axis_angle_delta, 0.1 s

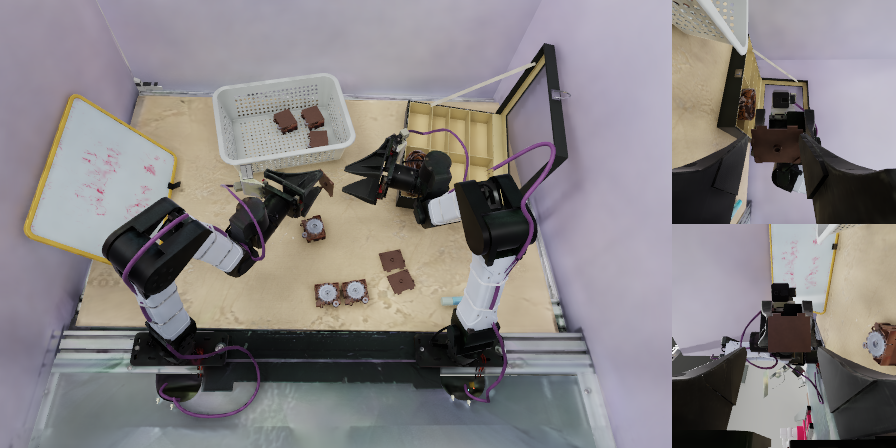R 346 -56 179, 28 96 1, 1 1 -100, 78. L 340 23 171, 87 -50 -2, 1 -1 100, 55. Camera -186 12 975, 46 -4 -89, 0 -100 4

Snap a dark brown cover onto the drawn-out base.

right rotation: 0.57 -0.82 -0.01 0.2
left position: 0.0 0.0 0.6; rotation: -0.62 -0.62 -0.48 1.1; gripper: 1.4
